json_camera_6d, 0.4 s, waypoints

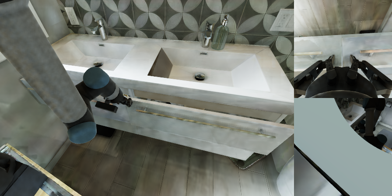R -124 28 753, 19 34 92, -94 -22 27, 56. Camera 445, -6 -71 -70
{"arm": {"position": [-0.124, 0.028, 0.753], "rotation": [-0.299, 0.912, -0.280, -0.936, -0.224, 0.272], "gripper": 0.056}}

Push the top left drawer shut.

{"arm": {"position": [-0.108, -0.008, 0.788], "rotation": [-0.284, 0.941, -0.185, -0.936, -0.231, 0.267], "gripper": 0.056}}
